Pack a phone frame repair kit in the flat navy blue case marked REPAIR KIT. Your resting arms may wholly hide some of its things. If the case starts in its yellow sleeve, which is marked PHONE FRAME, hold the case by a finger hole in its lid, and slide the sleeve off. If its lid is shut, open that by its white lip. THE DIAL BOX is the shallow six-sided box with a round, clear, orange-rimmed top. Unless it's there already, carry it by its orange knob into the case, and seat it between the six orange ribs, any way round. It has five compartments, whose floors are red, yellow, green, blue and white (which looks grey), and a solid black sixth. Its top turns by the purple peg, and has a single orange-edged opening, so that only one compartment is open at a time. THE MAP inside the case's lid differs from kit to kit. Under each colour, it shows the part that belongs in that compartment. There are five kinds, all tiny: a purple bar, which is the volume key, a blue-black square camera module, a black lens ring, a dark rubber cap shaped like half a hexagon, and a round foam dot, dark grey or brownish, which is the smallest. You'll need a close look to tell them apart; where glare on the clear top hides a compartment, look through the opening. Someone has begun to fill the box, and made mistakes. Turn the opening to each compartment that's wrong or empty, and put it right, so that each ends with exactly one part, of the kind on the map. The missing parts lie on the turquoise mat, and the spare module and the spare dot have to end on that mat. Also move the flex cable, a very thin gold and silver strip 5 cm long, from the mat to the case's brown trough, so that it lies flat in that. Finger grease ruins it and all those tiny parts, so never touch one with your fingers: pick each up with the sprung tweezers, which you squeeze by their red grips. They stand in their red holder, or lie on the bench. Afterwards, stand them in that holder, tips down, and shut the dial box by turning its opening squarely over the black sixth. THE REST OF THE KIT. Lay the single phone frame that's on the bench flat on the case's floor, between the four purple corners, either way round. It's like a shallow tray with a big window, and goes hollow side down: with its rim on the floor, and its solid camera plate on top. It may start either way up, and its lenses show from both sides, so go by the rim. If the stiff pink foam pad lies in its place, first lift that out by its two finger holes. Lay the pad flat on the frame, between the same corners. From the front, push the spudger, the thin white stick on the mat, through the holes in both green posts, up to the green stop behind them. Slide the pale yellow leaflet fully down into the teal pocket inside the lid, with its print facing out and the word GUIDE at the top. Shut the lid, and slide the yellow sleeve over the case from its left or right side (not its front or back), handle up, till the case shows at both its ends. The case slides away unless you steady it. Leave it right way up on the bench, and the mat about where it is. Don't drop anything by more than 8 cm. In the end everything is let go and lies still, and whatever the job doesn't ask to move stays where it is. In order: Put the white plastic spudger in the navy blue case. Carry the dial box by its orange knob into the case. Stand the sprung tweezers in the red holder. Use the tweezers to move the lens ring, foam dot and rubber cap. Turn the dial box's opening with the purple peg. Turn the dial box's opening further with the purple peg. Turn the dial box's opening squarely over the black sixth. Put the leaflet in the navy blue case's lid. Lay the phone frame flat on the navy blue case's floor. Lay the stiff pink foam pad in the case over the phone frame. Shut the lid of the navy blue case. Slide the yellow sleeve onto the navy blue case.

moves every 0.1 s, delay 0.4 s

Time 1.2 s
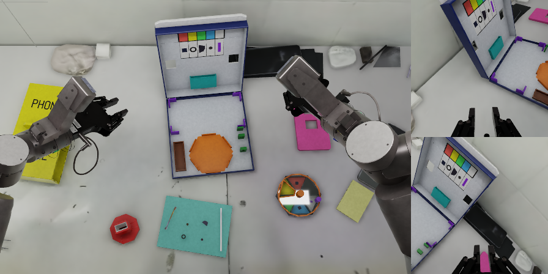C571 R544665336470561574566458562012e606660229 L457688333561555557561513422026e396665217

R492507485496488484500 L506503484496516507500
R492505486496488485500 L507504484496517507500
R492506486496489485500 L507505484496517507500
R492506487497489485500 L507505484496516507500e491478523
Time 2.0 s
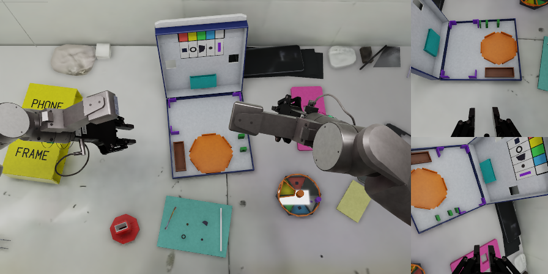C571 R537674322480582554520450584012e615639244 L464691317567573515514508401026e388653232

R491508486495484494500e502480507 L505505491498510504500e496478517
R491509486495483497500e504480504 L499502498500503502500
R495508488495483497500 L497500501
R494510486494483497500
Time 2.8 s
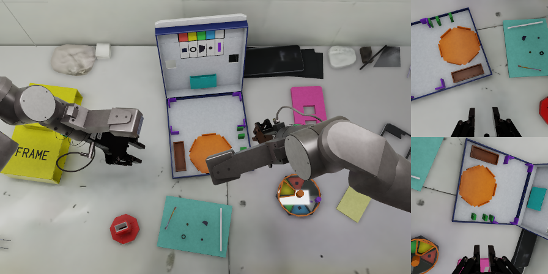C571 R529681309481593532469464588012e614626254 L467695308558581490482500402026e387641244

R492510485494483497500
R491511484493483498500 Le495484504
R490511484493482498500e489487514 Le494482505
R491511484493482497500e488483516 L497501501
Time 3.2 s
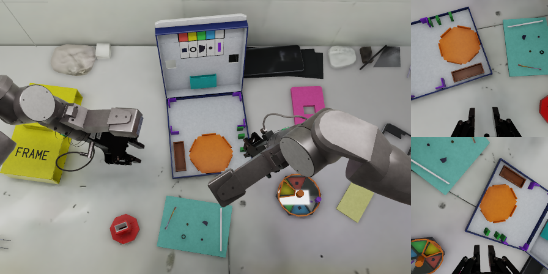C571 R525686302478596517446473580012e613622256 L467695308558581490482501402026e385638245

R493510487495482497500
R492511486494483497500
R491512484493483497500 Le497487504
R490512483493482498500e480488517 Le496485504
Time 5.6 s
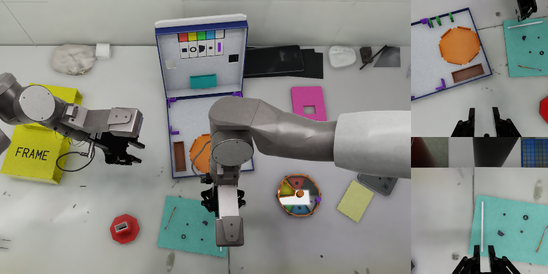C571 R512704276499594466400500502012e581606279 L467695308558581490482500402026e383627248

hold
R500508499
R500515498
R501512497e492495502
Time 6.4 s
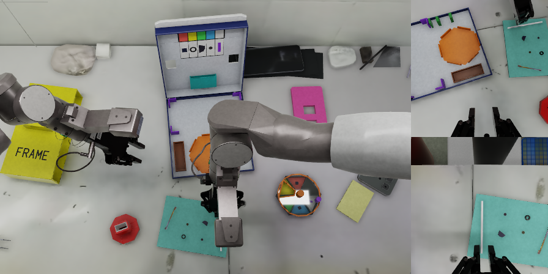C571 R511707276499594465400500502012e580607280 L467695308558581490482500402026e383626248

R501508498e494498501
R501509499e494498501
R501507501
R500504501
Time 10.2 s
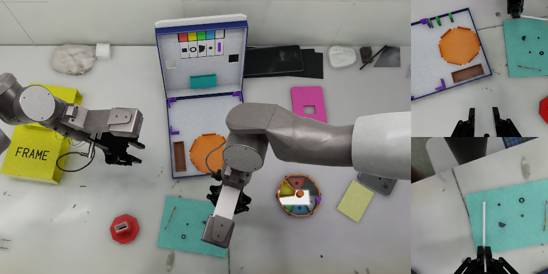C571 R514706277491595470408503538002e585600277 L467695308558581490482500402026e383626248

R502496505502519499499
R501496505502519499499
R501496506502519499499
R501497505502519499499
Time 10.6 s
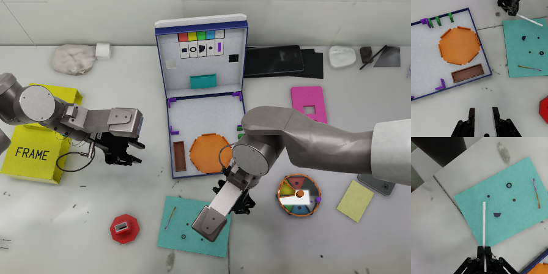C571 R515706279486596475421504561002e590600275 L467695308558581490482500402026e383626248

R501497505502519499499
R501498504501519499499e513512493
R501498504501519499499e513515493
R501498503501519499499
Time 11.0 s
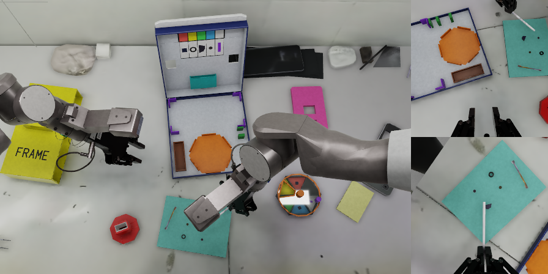C571 R516705281482597483444504583002e595601272 L467695308558581490482500402026e383626248

R501498503502519499499
R501498503502519500499
R501499502501519501499
R501499504500519501499
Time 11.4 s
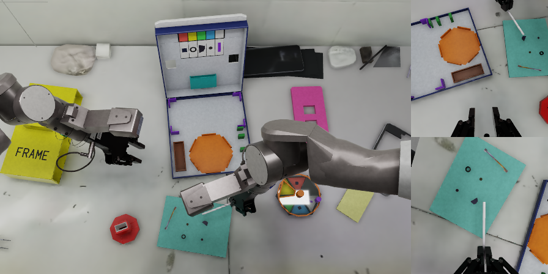C571 R518705283482598490467504594002e600604270 L467695308558581490482500402026e383626248

R502499504498519503499
R503499505498519505499
R504499506498519505499e514509486
R504500505498519506499e512504488
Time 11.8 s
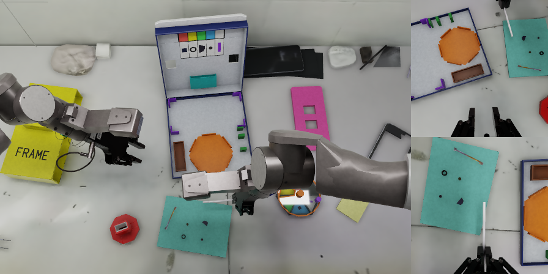C571 R519704284481598498495501600002e604611267 L467695308558581490482500402026e383626248

R505499507499519505499
R505500506498519505499
R503500505498518505499
R504501506498519505499e508502490
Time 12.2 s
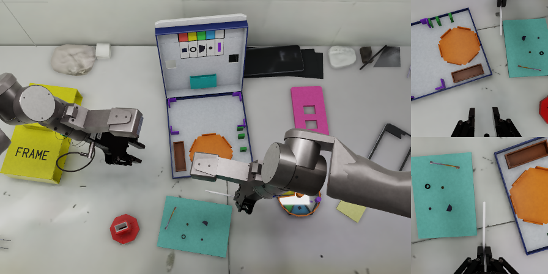C571 R520704286475597502527505596002e610618261 L467695308558581490482500402026e383626248

R504501505498519505499e508498491
R506501506498519504499
R505500506498519504499
R504501505498519504499
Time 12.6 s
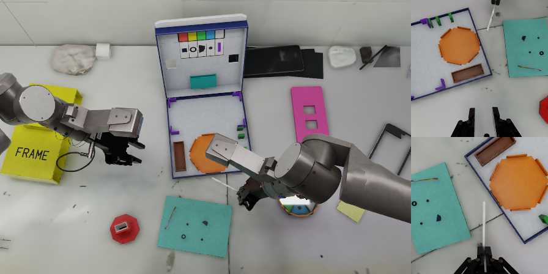C571 R522704288469595507552511585002e614621255 L467695308558581490482500402026e383626248

R504501505498519505499
R504502504498519505499
R504502505498519504499
R503502504498518505499
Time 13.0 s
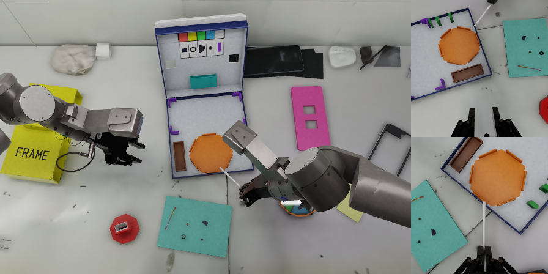C571 R524704290465593513572517567002e617622251 L467695308558581490482500402026e383626248

R503502504498518505499
R504503503498519504499
R503503503498519504499
R503503502497519505499
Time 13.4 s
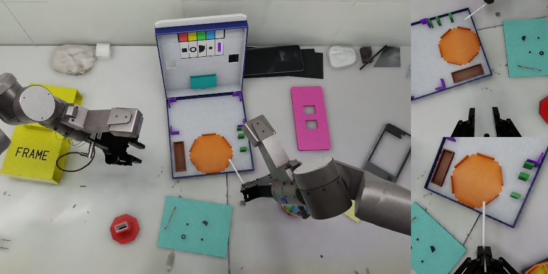C571 R525705292463591521587525544002e619623247 L467695308558581490482500402026e383626248

R502506503498511503499e500509494
R502508503500503500499e499509497
R502509504
R501507504500501500499
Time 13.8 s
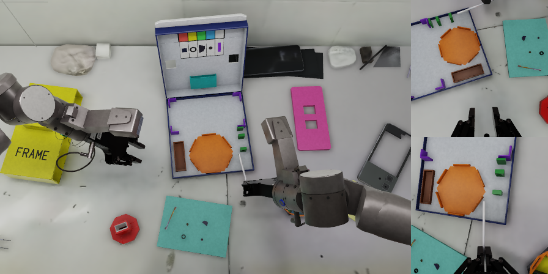C571 R526706294464589529593532517002e620625245 L467695308558581490482500402026e383626248

R501506504
R501507503
R501507503500501501499
R500504503
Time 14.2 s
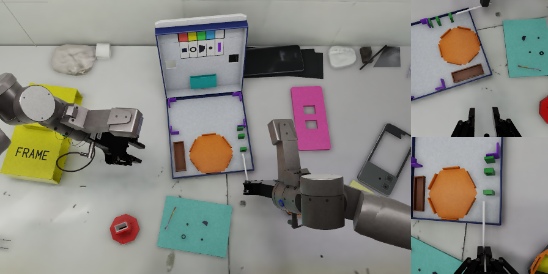C571 R527709295465589530594533511002e620628243 L467695308558581490482500402026e383626248

R501501502
hold
hold
R500500502500501499499
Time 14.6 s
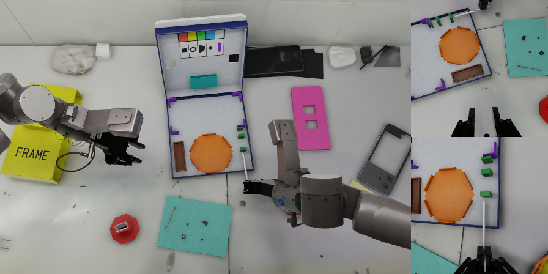C571 R527712296464588530593534510002e620629244 L467695308558581490482500402026e383626248

R501499502
R500499503
R500499505
R499499506
R498499507
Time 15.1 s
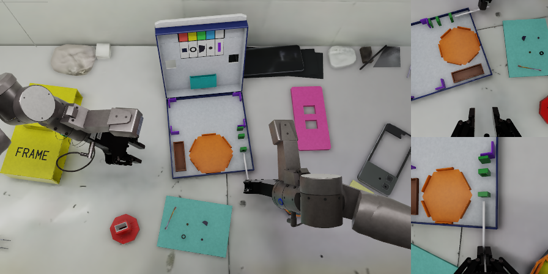C571 R527712296465589530594534510002e620629244 L467695308558581490482500402026e383626248

R499499509501501498499
R499499509501501496499
R499499507
R499499507501500496499
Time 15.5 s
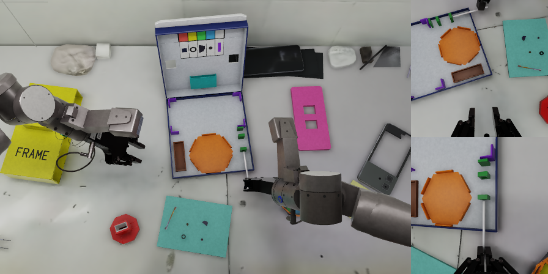C571 R527712297465589530594534509002e619629245 L467695308558581490482500402026e383626248

R500499508501500494499
R498499506501500495499
R499499505501500495499
R499499505501500495499
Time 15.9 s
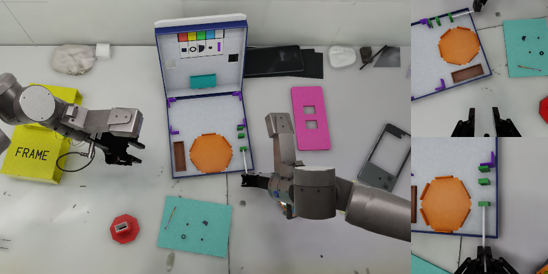C571 R527712300469590531595530509002e617630247 L467695308558581490482500402026e383626248

R499499504500500497499
hold
hold
hold
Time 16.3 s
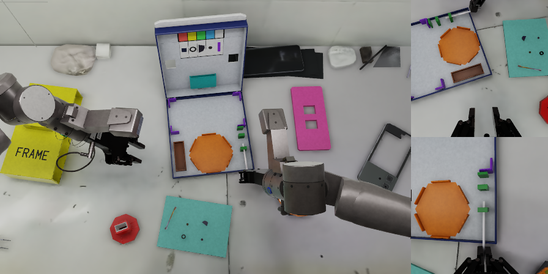C571 R527712302475591532597523509002e615631251 L467695308558581490482500402026e383626248

hold
hold
hold
R499500506500500498499
R499500512500499495499
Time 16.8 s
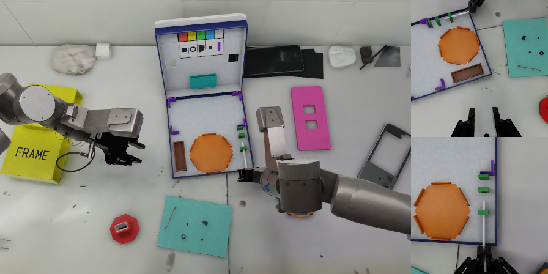C571 R527712303477592532597521510002e613631252 L467695308558581490482500402026e383626248

R498499515501499495499
R498499513501500496499
R498499507
R498499507501500498499
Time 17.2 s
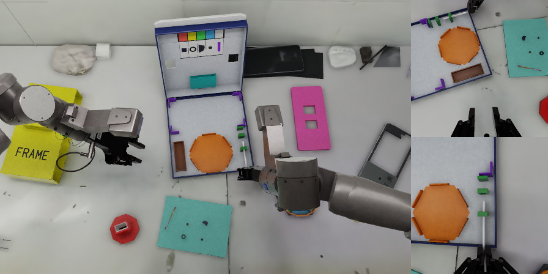C571 R527712303479592532598519509002e613631253 L467695308558581490482500402026e383626248

R499499507501500497499
R499499506500500497499
R499500505
R499500506
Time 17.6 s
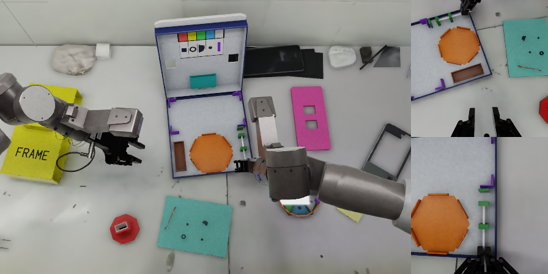C571 R526712308485593533599513510002e608631258 L467695308558581490482500402026e383626248

R499500505
R499499504
R499499503
R499499502
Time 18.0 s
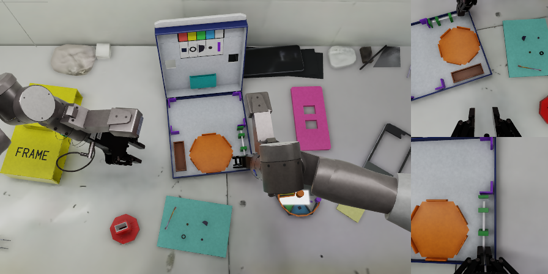C571 R526712311488594533599510510002e606631260 L467695308558581490482500402026e383626248

R499499502500500500514
R499500501500499500509e500495502
R499500501501500500506e500495502
hold
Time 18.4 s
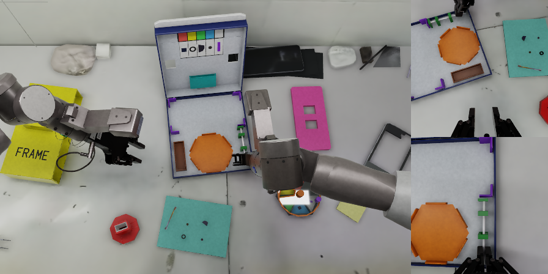C571 R526712312488594533599509510002e606631260 L467695308558581490482500402026e383626248

hold
hold
hold
hold
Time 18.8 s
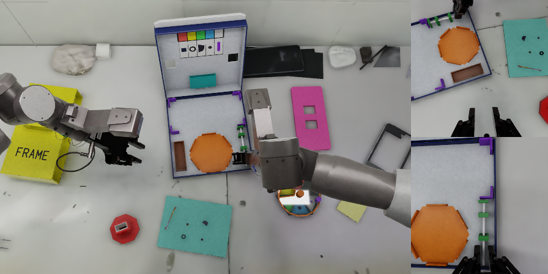C571 R526712313488594533599510510011e606630261 L467695308558581490482500402026e383626248

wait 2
R500495500 L487500494500499500508
R500491500 L473500487500499501508
R501490501 L466500483499499501505
R502484501 L468500482
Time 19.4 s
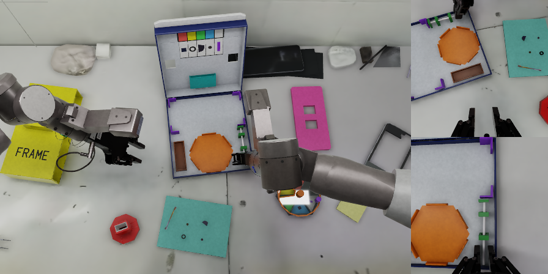C571 R526712312488594533599509510011e605630261 L467695308558581490482500402026e382626247

R502479501 L468501483500499501500
R501476502 L468501483
R506484498500494500523 L467502482
R511491495500489499523 L467503482499499501500
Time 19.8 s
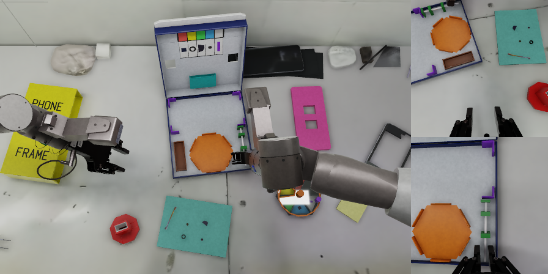C571 R526709312488594533599509510011e606629261 L457695304558581490483500401033e378623240

R516495493500489498515 L468503482
R515496492499488498500 L468502482
R515497492499488497500 L467503482500499501500
R515497493500489497500 L467504483
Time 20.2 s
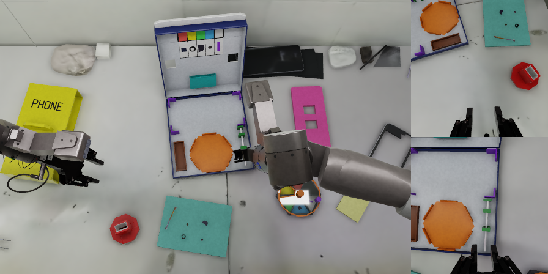C571 R527701311486594532598509517025e608625260 L443695297557582491484501401033e373619230

R514497492500488498500 L467504483499499501500
R515498491499488498500 L466504482499498501500
R515498491499489498500 L467504483
R514498492500488498500 L467505483
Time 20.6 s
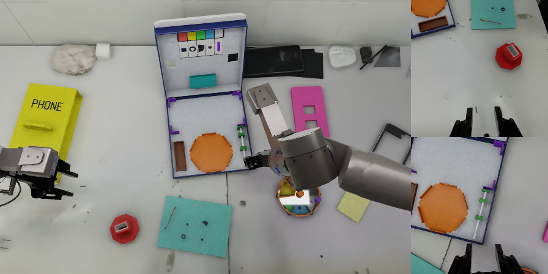C571 R532700307483595528594506535034e614622255 L430696291556582492485501401033e371615221

R514499492500488498500 L467505482499499502500
R515499491499489498500 L466505482
R515500491499488498500 L467505483
R514500492499488498500 L466506483500498501500
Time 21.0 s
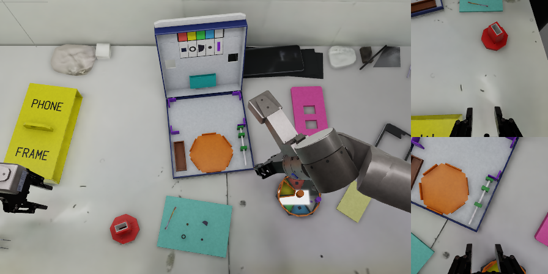C571 R537699303481595524585504552034e618620250 L417697284556583493486501401033e370611213

R514499492499489498500 L467506482
R514500492500489498500e506487491 L467506482
R515501491500488498500e506485492 L467506482
R515500492500488497500 L466507482499499501500
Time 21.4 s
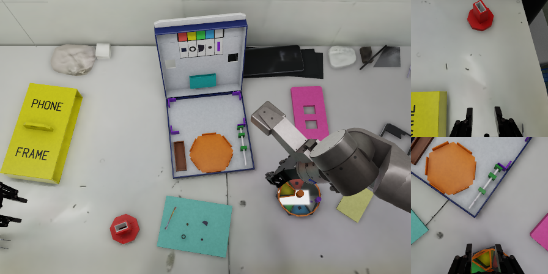C571 R541699300480596520575502566034e621618246 L405698278555583493486500401033e370608209

R514500493500489498500 L468507484
R512501493499491498500 L473506486499498501500
R510501495499493498500 L478505488
R507501496500494499500 L482504490
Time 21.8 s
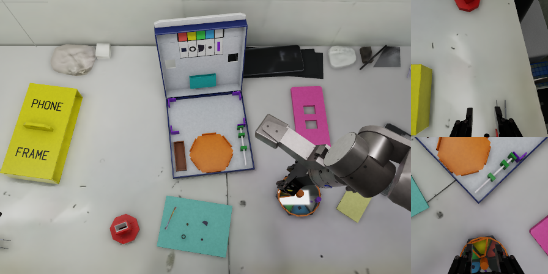C571 R547699296479597515560501580034e624614242 L390700271554584494487501401033e370606205

R507501497500496499500 L486503492
R505500498500497500500e501492499 L491503494
R505501497500496500500e501490498 L497502497
R508501497500495499500 Le500495502
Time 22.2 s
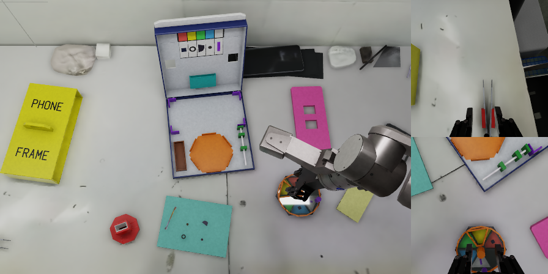C571 R551700293480597511549500587034e625612239 L381702267554584494489500401033e370606205

R508501496500494499500 Le500495503
R507501496500494499500 L500501498
R506501496499495499500
R506501496499495499500
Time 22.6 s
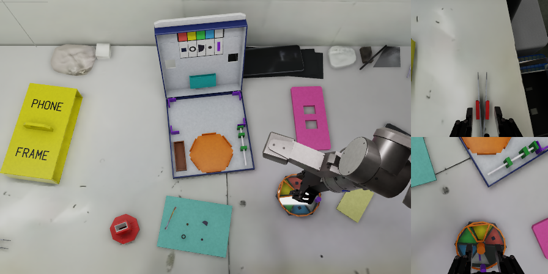C571 R553700291480597510542500591034e625609238 L377703265553584495490500401033e370606205

R505501499
R503500500
R502500501
hold
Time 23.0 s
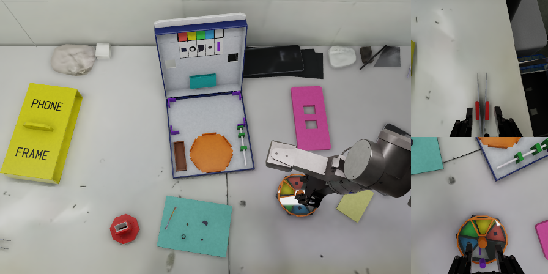C571 R555701289480598507533500594034e626608237 L377703264554584494489500401033e370605206

hold
R502510500 L500508501500502501500
R501517499 L500515501
R501519497 L501516501500503500500
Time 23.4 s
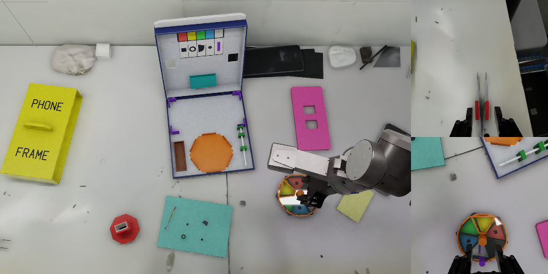C571 R556701289481598507532500595034e626607236 L377703264553584494489500401033e370605206

R500514497 L500511499
R500510498 L500509500
R500508499 L500510499
R500508499 L500510499
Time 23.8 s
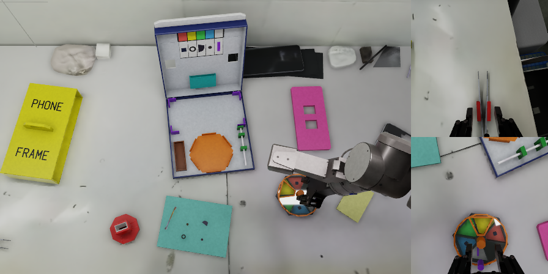C571 R557705290481598508532499595034e626608237 L377706265553585493487500401033e370606207

R500506499 L500507499
R499505498 L500506499
R499504499 L500507499
R500503499 L500505499
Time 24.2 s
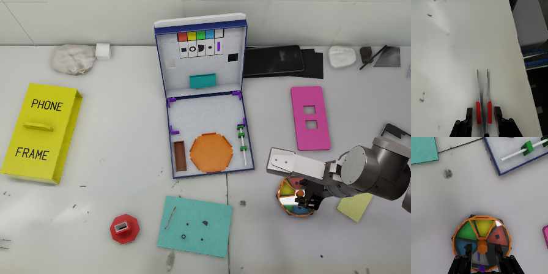C571 R557708289481598507532499595034e625609238 L377710265553585493486500401033e370608209

R500503499500500500466 L500503499
R500504499500500500466 L500503499
R500503499500500500480 L500504499500500500477
R500502499500500500487 L500503499500500500477
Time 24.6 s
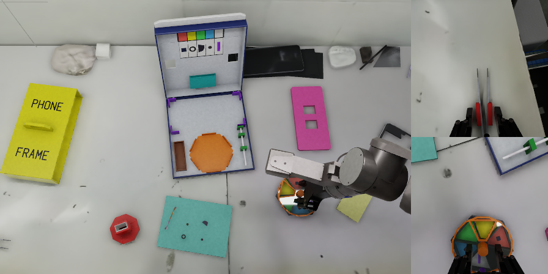C571 R557710289481598507532500595034e625610239 L377713265553585492486500401033e370609211

R500502499500500500487 L500502499500500500476
R500503499500500500487 L500501499500500500482
R500503499 L500501499499500500483
R501502499 L500501499499500500483
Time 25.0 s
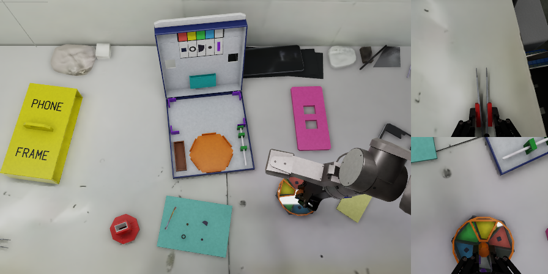C571 R556710289481598507532499595015e625610239 L377714265553585493486500401021e370610211

R501502498
R501503498
R501503499
R501502499
